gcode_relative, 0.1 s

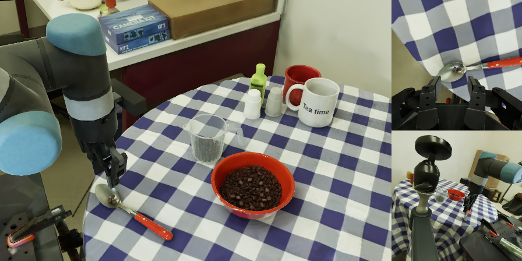R 387 50 83, 0 0 -100, 10 -100 0, 41. Camera 198 -451 617, 48 59 -65, 77 -63 0

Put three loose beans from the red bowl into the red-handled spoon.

G91 G1 X-0.3 Y0.1 Z5.9 A0.0 B0.0 C0.0 S81.2
